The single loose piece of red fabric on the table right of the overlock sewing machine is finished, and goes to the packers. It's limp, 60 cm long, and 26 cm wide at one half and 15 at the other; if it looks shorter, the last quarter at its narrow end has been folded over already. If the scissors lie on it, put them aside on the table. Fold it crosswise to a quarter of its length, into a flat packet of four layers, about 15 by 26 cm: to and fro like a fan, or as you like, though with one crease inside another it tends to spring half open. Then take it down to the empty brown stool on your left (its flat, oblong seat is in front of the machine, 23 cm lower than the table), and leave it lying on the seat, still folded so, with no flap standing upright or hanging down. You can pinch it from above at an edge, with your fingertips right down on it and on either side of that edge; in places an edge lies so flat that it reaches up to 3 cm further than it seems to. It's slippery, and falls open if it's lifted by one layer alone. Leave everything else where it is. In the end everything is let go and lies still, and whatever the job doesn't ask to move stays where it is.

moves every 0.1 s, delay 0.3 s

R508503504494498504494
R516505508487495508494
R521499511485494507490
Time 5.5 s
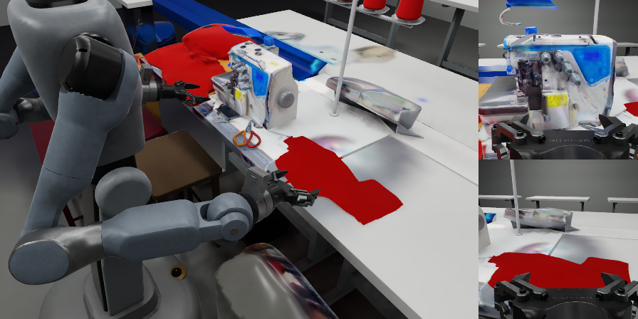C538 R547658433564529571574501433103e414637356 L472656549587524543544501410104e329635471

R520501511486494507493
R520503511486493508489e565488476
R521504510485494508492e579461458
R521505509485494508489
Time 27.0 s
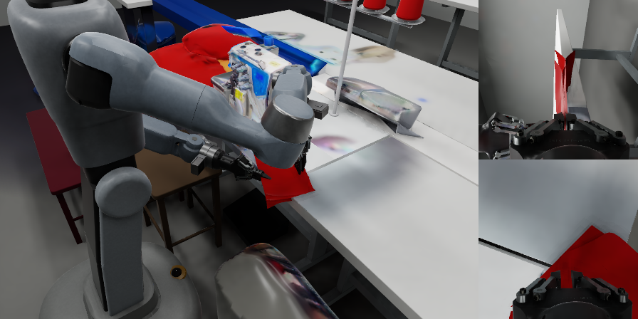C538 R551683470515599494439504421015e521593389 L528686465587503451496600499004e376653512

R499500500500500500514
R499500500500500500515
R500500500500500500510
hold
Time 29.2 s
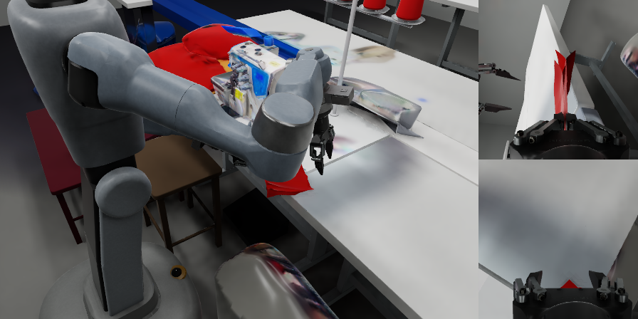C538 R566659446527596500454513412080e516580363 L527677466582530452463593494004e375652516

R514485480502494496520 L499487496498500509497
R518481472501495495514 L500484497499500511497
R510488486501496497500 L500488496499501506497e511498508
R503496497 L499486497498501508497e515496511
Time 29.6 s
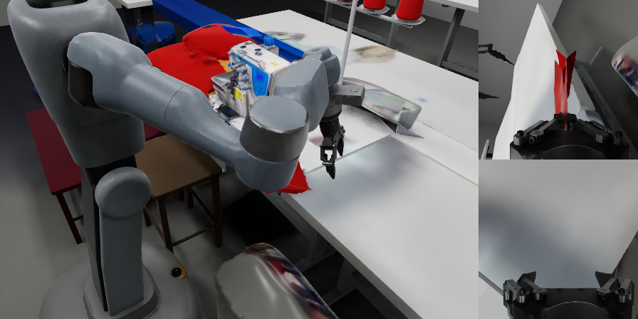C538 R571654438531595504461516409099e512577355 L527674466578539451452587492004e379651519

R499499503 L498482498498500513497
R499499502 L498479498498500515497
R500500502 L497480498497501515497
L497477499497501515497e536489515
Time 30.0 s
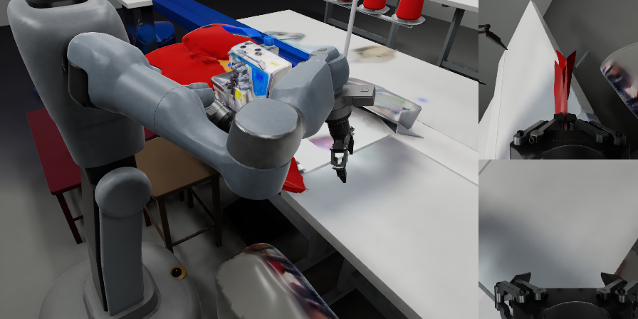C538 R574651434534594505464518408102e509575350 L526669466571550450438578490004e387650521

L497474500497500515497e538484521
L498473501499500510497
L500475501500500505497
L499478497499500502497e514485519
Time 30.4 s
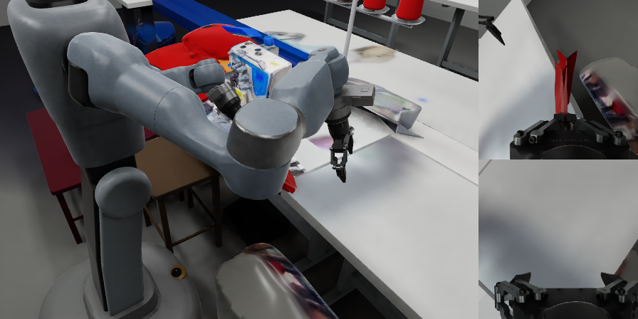C538 R574651434534594506465518408102e509575350 L523663466556564447420559487004e399647526

L500480497499500501497e511484523
L500486500500500501497
L500487497
L499488497499501500497e507489514
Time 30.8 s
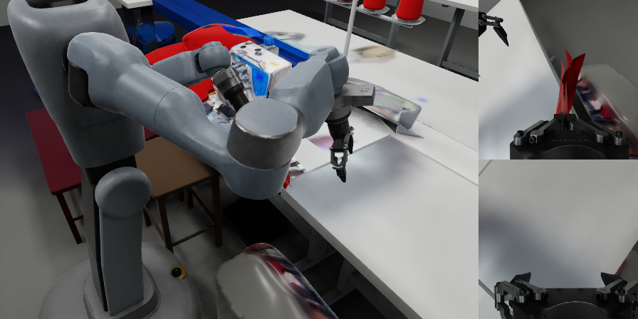C538 R574651435534594506465518408102e509575350 L522656467551568448416552486004e406641532

L499486498499501501497e508485517
L501487501
L500490497500500500497
L500493496
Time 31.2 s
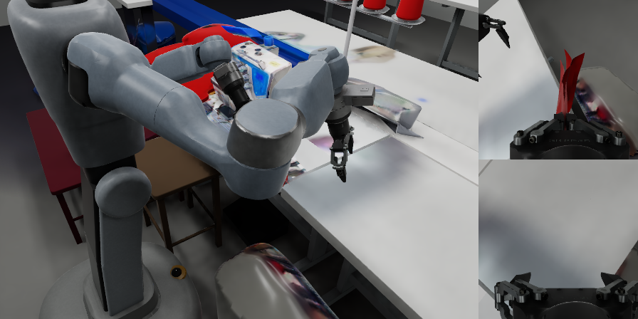C538 R574651435534594506465518408102e509575350 L521653468549569447414549485004e409638537

L501494496e503495505
L501495495e502495505
L501496498
L501495497
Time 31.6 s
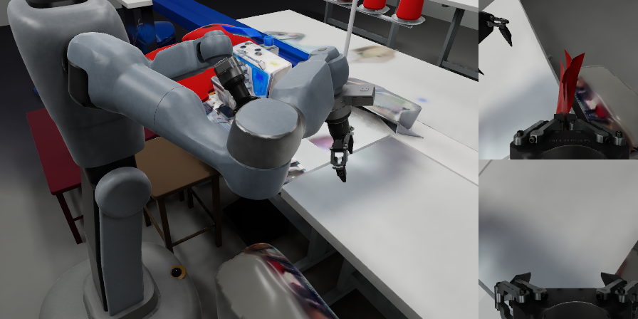C538 R574651435534594506465518408102e509575350 L520651468548570447413548485004e410635539

L501496497
L501498498
L500498498
L500499499
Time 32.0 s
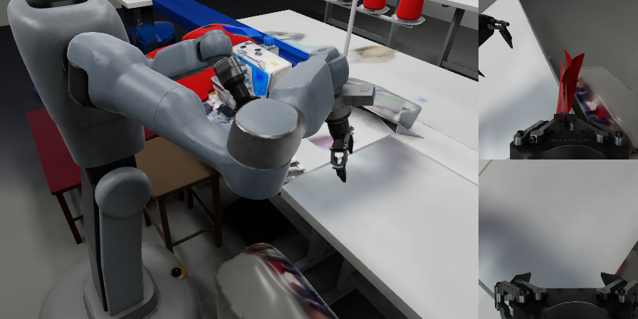C538 R574651435534594506465518408102e509575350 L521651468548570447414548485004e410635540

hold
hold
hold
L488498509500500501497
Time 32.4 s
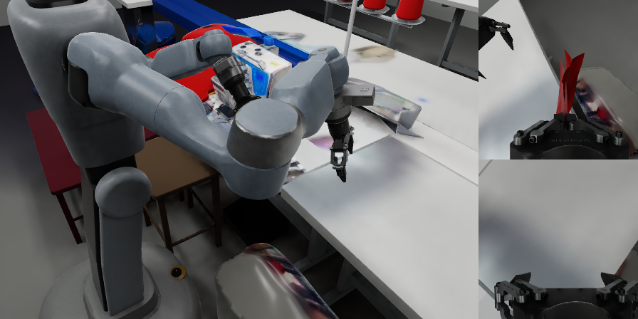C538 R574651435534594506465518408102e509575350 L521650467549569447414549485004e409634541

L476496518499499502497
L471496523499498503497
L481498513e483492517
L482497513e482489519
L476497520500499502497
L472497524
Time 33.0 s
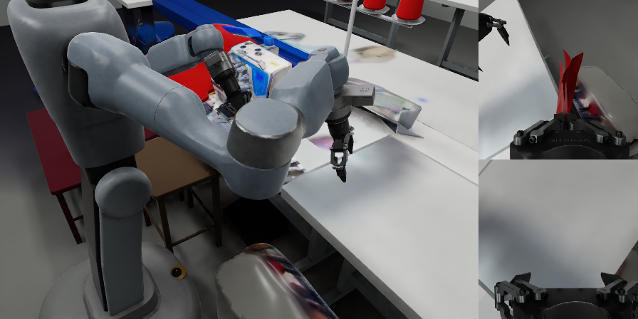C538 R574651435534594506465518408102e509575350 L512649474547570446413546483004e401633546

L482499513
L482501513500498502497e479488515
L476502519499497503497e471484518
L473503528501497502497
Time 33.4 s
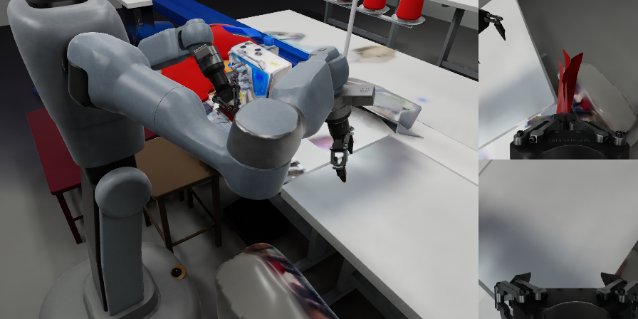C538 R574651435534594506465518408102e509575350 L503648481546571447412544482004e392629553

L484501515
L484503514500497501497
L478505520499496502497
L474508527499495502497e459482509
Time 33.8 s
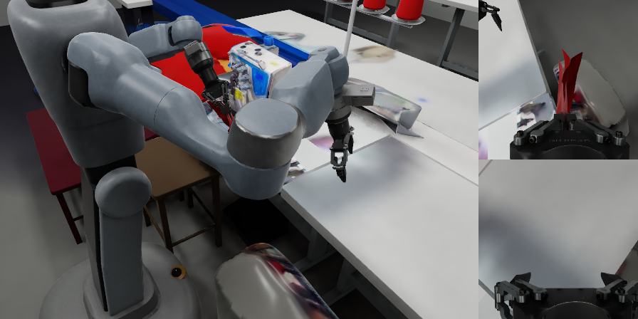C538 R574651435534594506465518408102e509575350 L494648489546572448412542479004e380624557

L485505516500497501497e474485507
L484506517501497502497
L479506521500496502497
L475509528500495502497
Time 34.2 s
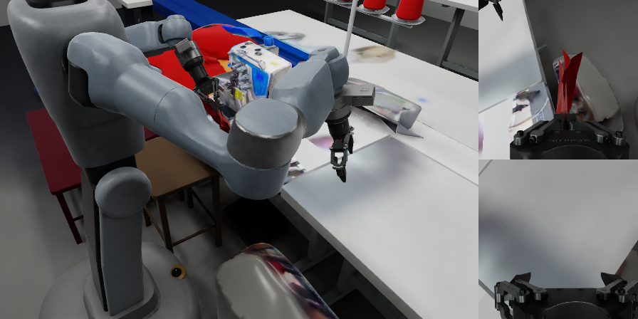C538 R574651435534594506465518408102e509575350 L487650497548573450412540474004e368619560

L484506515
L485508516500497501497
L480510521499496501497
L476514528500495503497
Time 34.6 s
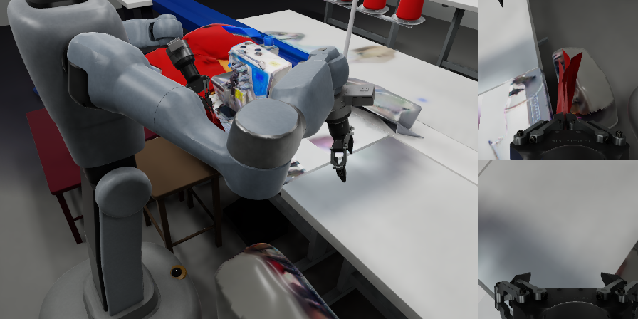C538 R574651435534594506465518408102e509575350 L479652505549574453413538469004e356613561

L485509516500497502497
L486511517500496501497
L482515522499495501497
L477519527499494502497
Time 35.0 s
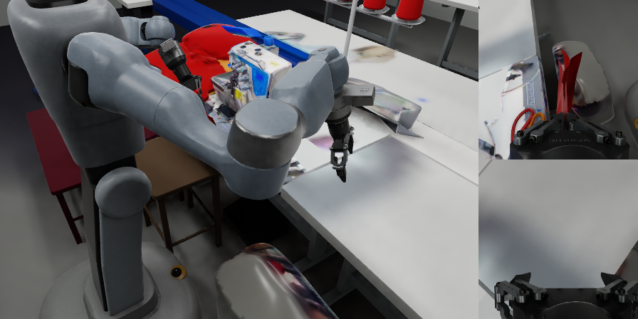C538 R574651435534594506465518408102e509575350 L472656513550574455414536464004e345604561

L486513517500496502497
L486514517500496502497
L483516522500494501497
L478521528500493503497
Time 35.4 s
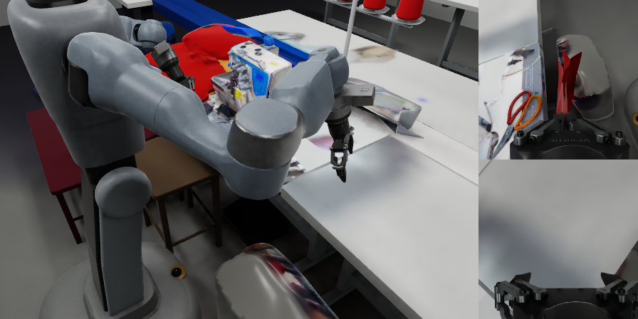C538 R574651435534594506465518408102e509575350 L465661521552574457416535458004e337593561

L485514516500497502497e494479501
L486515518500496502497e498478502
L484518522499494501497
L479524527500494503497
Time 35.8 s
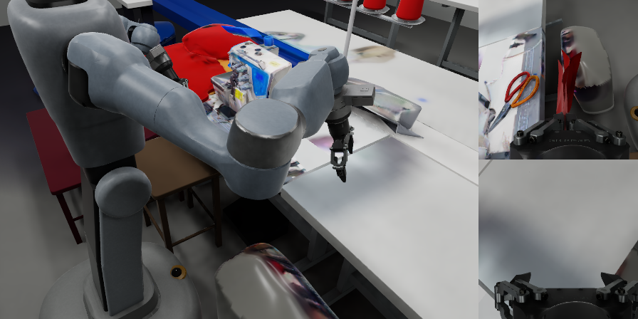C538 R574651435534594506465518408102e509575350 L460666529554574461419534452004e334579562

L479526526500495503497
L480526525500495502497
L480526526500495502497
L482526526500496502497
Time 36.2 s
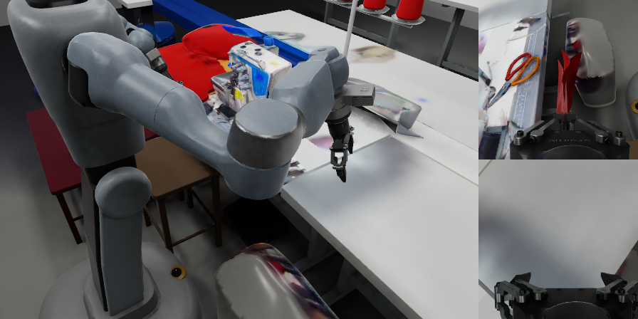C538 R574651435534594506465518408102e509575350 L454673538557574464423533446004e337566565

L484527526
L485528525501498500497
L491518518
L491518517
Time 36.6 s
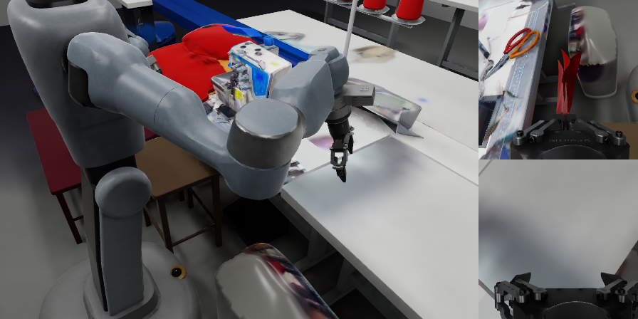C538 R574651435534594506465518408102e509575350 L447683547558575467425532442004e337565565

L490523520
L489528526501498499497
L494517519
L492518517
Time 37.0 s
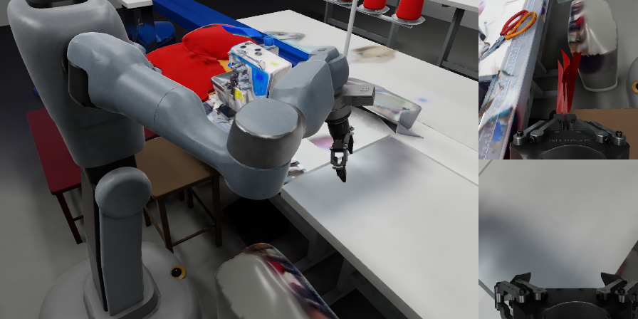C538 R574651435534594506465518408102e509575350 L443692554558575468426532442004e333575562

L492522521501499500497
L488529525501497500497
L493518517
L492521511502499498497
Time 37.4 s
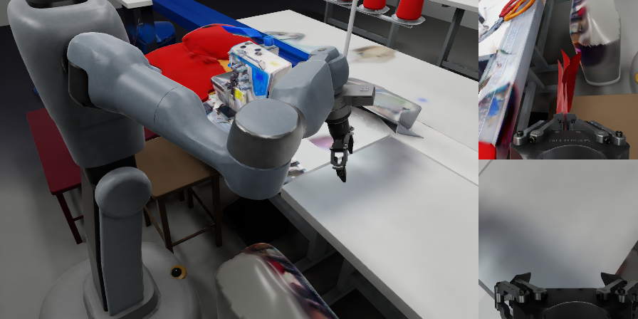C538 R574651435534594506465518408102e509575350 L440700562560574469427534441004e330586558

L491528508505500495497
L488529505503499497497
L487526498505499494497
L487527495510499489497
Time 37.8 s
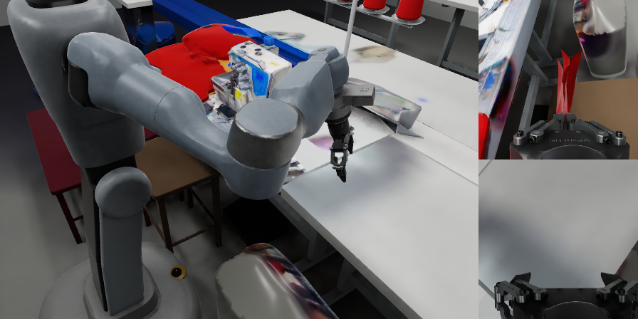C538 R574651435534594506465518408102e509575350 L438709567564572473430540441004e329595554

L481528485510499488497
L482521486510500488497
L484517490511500487497
L484516491511499487497
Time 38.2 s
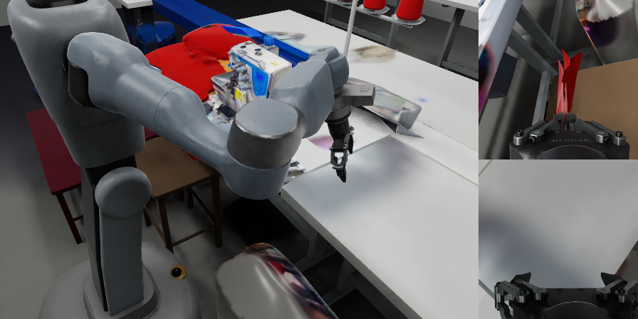C538 R574651435534594506465518408102e509575350 L434719565574565483437557447004e326603547

L487513494506499493497
L489512496505499494497
L492510498508500492497e503514491
L490514494507499493497e504514492
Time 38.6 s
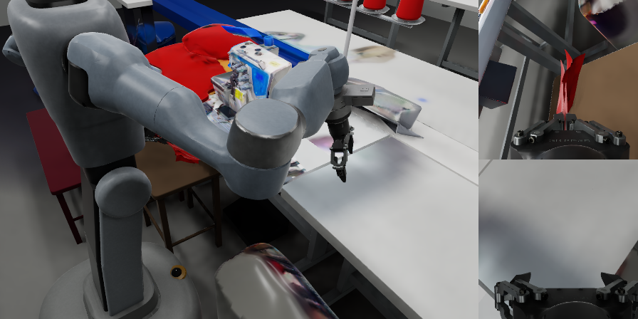C538 R574651435534594506465518408102e509575350 L429725561584554491448573456004e322610538

L493509499504500496497
L495507499503500497497
L496506500504500496497
L495509497504500496497
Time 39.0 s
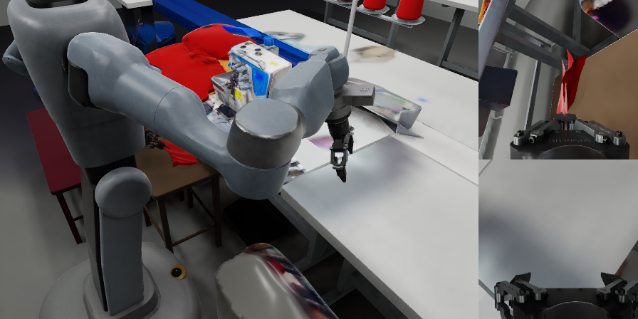C538 R574651435534594506465518408102e509575350 L427728559589545495457582463004e323615534

L495509498504499496497
L495508499504499496497e508509499
L495508498504500496497e508508502
L496506500503501499497
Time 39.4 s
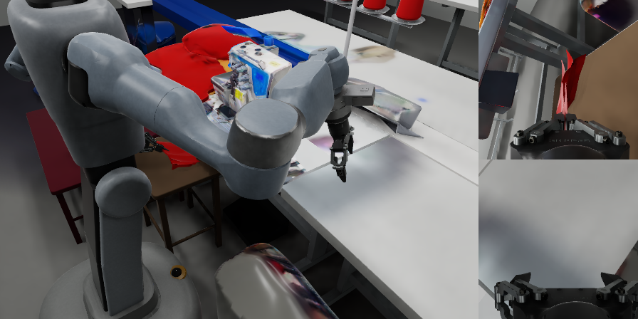C538 R574651435534594506465518408102e509575350 L426730559592539498463587468004e324619532

L497504501
hold
hold
hold
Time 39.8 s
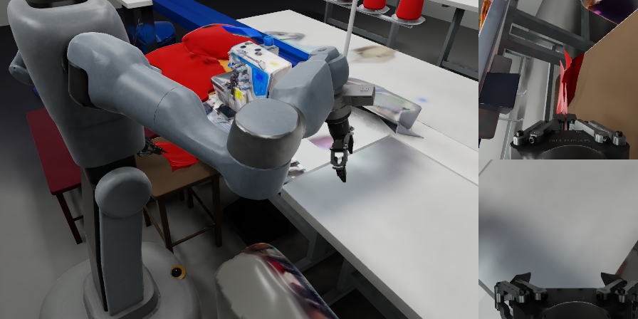C538 R574651435534594506465518408102e509575350 L425732558593536500466589471004e326622531

hold
L496507498498500502514
L492513495496500504511
L491515495494499507517
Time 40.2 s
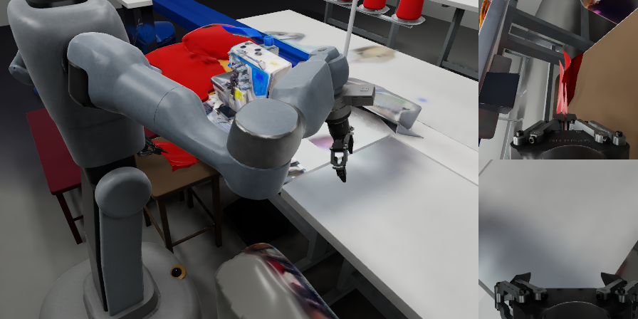C538 R574651435534594506465518408102e509575350 L425732558593536500466589471004e326622531

L493513494493499508511
L494510493492500509512
L493509493491500510507e500486516
L488504488492501509506e497482516
